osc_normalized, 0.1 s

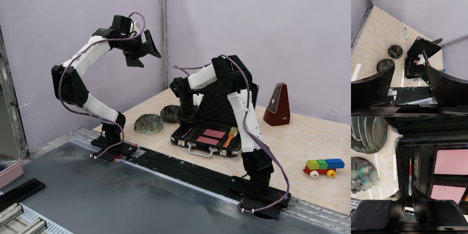R 251 96 51, 50 16 -85, 7 -99 -14, 17. L 229 263 345, 91 -15 -39, 8 -86 51, 94. Camera -836 -459 670, 79 44 -42, 49 -87 0

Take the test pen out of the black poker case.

[-0.003, 0.001, -0.022, 0.000, 0.000, 0.000, 0.63, 0.000, 0.000, 0.000, 0.000, 0.000, 0.000, -0.99]
